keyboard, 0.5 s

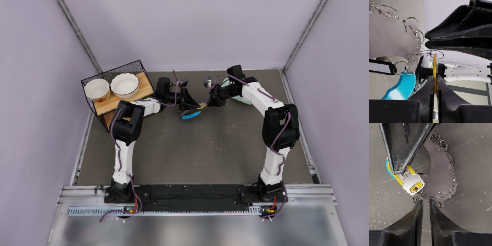R 96 827 574, -80 59 11, 15 1 99, 10. L 39 823 557, 99 17 0, 17 -99 1, 4. Camera 960, -3 87 49, 100 3 0

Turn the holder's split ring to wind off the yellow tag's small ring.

R> x1 L> x4
